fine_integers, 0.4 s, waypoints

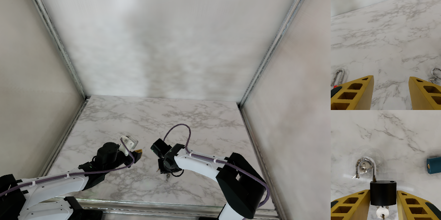R 229 -66 47, 22 6 -97, 21 -98 -1, 32. L 286 92 128, 73 -53 -44, -59 -81 0, 41. Camera -86 -49 825, 67 2 -74, 5 -100 2
22945,-6580,4748,-30655,-3230,-3538,3179,28556,9187,12807,22994,-7534,14360,4114

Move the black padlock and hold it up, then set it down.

28181,-7417,8423,-28007,-7272,-2865,0,28428,9036,12793,22911,-7255,14141,4216
